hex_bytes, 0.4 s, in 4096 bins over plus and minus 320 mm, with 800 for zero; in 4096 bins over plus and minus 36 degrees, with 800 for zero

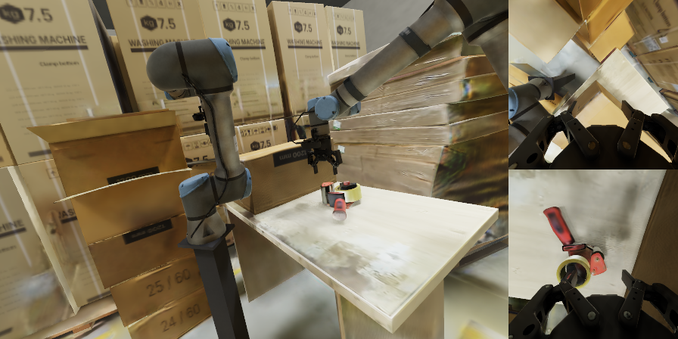R 273 241 839, 0 100 0, -63 0 77, 88. L -210 20 1078, 0 100 0, 29 0 96, 88. Camera 370, -4 19 98, 98 19 0

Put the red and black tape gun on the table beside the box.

7FD7FF76A800800800005800800800800800800000
